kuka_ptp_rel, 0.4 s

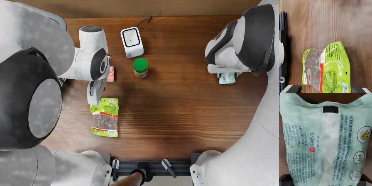R joints 7 31 -19 -138 10 152 24, 411 -367 28, -26 -3 -96, 2 -100 3, 64. L joints -11 4 2 -156 -2 132 -47, 288 200 127, -47 5 -88, 88 -9 -47, 58. Camera 26 26 902, 32 2 -95, 0 -100 -2

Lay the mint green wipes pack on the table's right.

R: PTP_REL {A1 0.11, A2 0.08, A3 -0.15, A4 0.16, A5 0.68, A6 -0.40, A7 -0.36}
R: GRIP(59.1)
L: GRIP(59.1)
